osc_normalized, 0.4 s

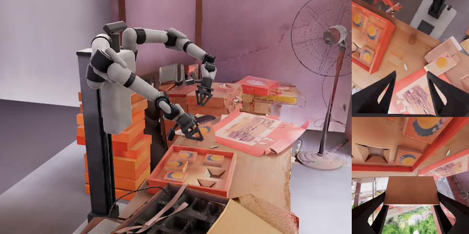R 481 -173 181, 55 43 -71, -46 87 17, 80. L 400 135 220, -16 -32 -93, -52 83 -19, 65. Camera 906 -1661 824, -32 88 -34, 94 34 0

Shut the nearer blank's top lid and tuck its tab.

[0.101, -0.084, -0.054, -0.029, 0.061, -0.113, -0.69, -0.009, 0.103, -0.044, 0.010, -0.072, -0.091, -0.43]
